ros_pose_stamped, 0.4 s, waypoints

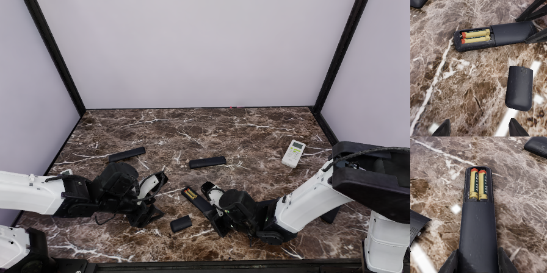R 190 -20 13, 53 59 -61, 75 -66 0, 37. L 174 143 50, 34 -55 -76, -79 -60 8, 57. Camera -174 -20 663, 73 3 -68, 4 -100 -1
right_pose: {position: {x: 0.1897, y: -0.0200, z: 0.0135}, orientation: {x: -0.820, y: -0.368, z: -0.401, w: 0.179}}
right_gripper: {position: 0.0373}
left_pose: {position: {x: 0.1737, y: 0.1431, z: 0.0496}, orientation: {x: 0.847, y: -0.405, z: 0.290, w: 0.186}}
left_gripper: {position: 0.0574}

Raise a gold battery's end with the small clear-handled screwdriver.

right_pose: {position: {x: 0.1896, y: -0.0198, z: 0.0134}, orientation: {x: -0.819, y: -0.368, z: -0.401, w: 0.179}}
right_gripper: {position: 0.0000}
left_pose: {position: {x: 0.1848, y: 0.2061, z: 0.0604}, orientation: {x: 0.963, y: -0.242, z: 0.077, w: 0.085}}
left_gripper: {position: 0.0580}
